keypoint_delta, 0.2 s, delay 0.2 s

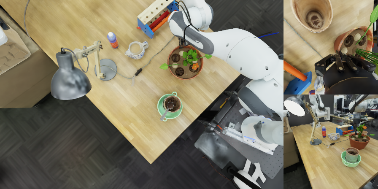R 235 946 378, 8 94 -33, 25 -34 -91, 7. Camera 1051, 0 100 9, 100 0 0

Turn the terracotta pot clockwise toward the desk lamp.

R551484494479498491460502503
